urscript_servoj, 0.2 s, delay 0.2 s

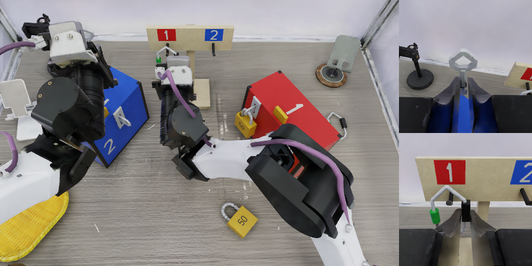R joints 50 129 76 76 47 -18, 464 35 213, 97 -1 26, -1 -100 1, 10. L joints -28 82 45 46 -36 1, 426 194 291, 98 14 13, 13 -99 9, 10. Camera 5 0 720, 48 -2 -88, -1 -100 2
servoj([0.8650, 2.2533, 1.3258, 1.3290, 0.8261, -0.3189]) # right
rq_move(225) # right
servoj([-0.4817, 1.4230, 0.7937, 0.7947, -0.6199, 0.0141]) # left
rq_move(226) # left

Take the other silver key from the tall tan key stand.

servoj([0.8485, 2.2647, 1.3413, 1.3160, 0.8047, -0.2985]) # right
rq_move(255) # right
servoj([-0.4817, 1.4230, 0.7938, 0.7961, -0.6199, 0.0141]) # left
rq_move(255) # left
